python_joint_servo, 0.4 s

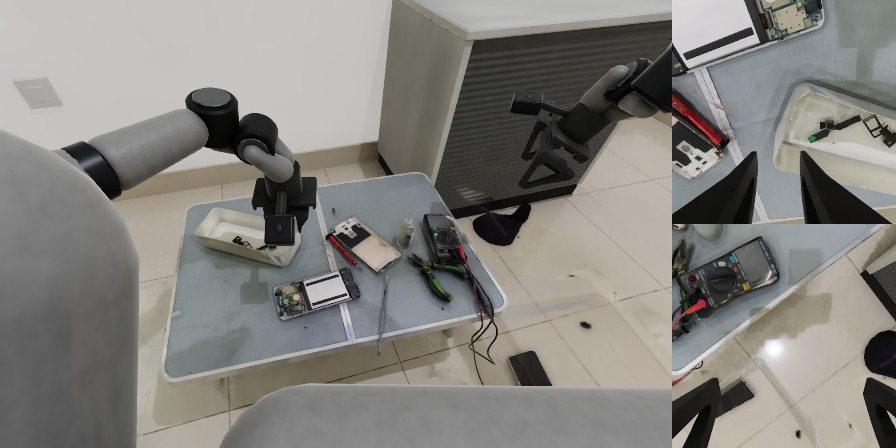R joints -35 60 -20 -106 2 42 -79, 561 -283 176, 15 35 -92, 92 -39 1, 89. L joints -46 48 -44 -100 -37 -54 -80, 481 148 101, 4 -1 -100, -3 100 -1, 27. Torso joints 80. Base. Camera 63 60 543, 69 1 -72, 1 -100 0
right.servo_j([-0.616, 1.045, -0.351, -1.844, 0.035, 0.734, -1.373])
right.gripper.move(0.089)
left.servo_j([-0.799, 0.831, -0.774, -1.737, -0.640, -0.950, -1.395])
left.gripper.move(0.027)
torso.move(0.080)
base.move(0.000, 0.000, 0.000)

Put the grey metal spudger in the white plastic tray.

left.servo_j([-0.809, 0.841, -0.967, -2.048, -0.720, -0.690, -1.408])
